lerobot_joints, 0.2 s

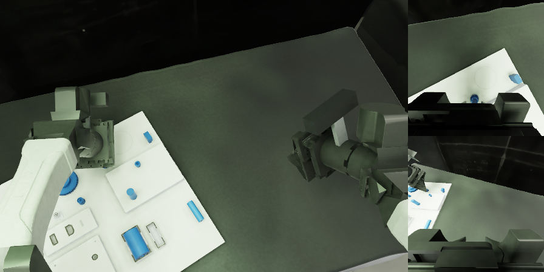R joints -13 73 49 -21 -25 -23, 331 -268 134, 72 27 -64, 35 -94 0, 48. L joints -13 129 104 -44 0 0, 470 140 31, 35 -8 -93, -22 -97 0, 37. Camera 140 -7 754, 41 -12 -90, -29 -96 0
{"right_j1.pos": -13.0, "right_j2.pos": 72.7, "right_j3.pos": 49.0, "right_j4.pos": -21.4, "right_j5.pos": -25.1, "right_j6.pos": -22.6, "right_grip.pos": 65, "left_j1.pos": -13.3, "left_j2.pos": 129.2, "left_j3.pos": 104.2, "left_j4.pos": -43.6, "left_j5.pos": 0.0, "left_j6.pos": -0.2, "left_grip.pos": 50}

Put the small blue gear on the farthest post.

{"right_j1.pos": -13.0, "right_j2.pos": 72.7, "right_j3.pos": 49.0, "right_j4.pos": -21.4, "right_j5.pos": -25.1, "right_j6.pos": -22.6, "right_grip.pos": 64, "left_j1.pos": -13.2, "left_j2.pos": 129.3, "left_j3.pos": 104.3, "left_j4.pos": -42.8, "left_j5.pos": -0.1, "left_j6.pos": -0.3, "left_grip.pos": 50}
